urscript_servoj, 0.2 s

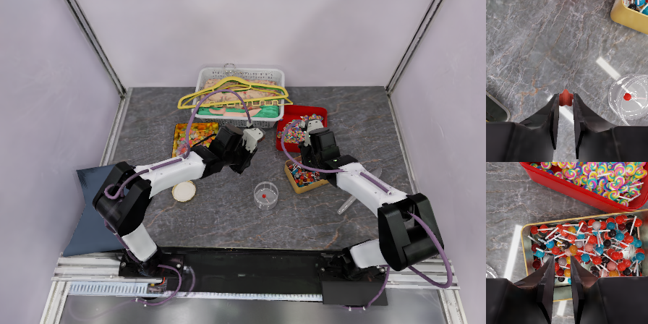R joints 21 80 45 -11 4 3, 335 -184 104, 68 19 -71, 28 -96 0, 15. L joints -41 97 62 -9 3 5, 328 17 105, 50 -51 -70, -73 -69 -2, 14. Camera -182 -24 989, 50 5 -87, 3 -100 -4
servoj([0.3587, 1.4031, 0.7929, -0.1921, 0.0747, 0.0565]) # right
rq_move(210) # right
servoj([-0.7104, 1.6920, 1.0782, -0.1626, 0.0581, 0.0938]) # left
rq_move(212) # left

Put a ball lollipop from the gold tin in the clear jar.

servoj([0.2322, 1.4222, 0.8081, -0.1323, -0.0004, -0.0272]) # right
servoj([-0.7996, 1.6650, 1.0989, -0.2334, 0.0182, 0.0561]) # left
rq_move(255) # left
